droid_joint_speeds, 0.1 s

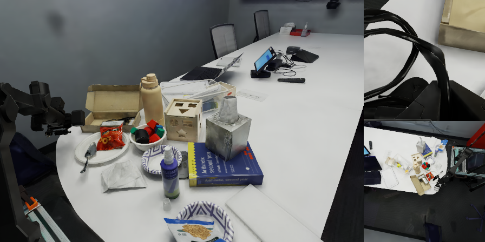R joints 60 124 91 -14 8 9, 309 479 103, 47 51 -73, 74 -68 0, 3. Camera 67 -349 538, 65 55 -53, 62 -78 -4

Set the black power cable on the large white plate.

[0.00, 0.18, -0.21, 0.36, 0.01, 0.00, 1.00]
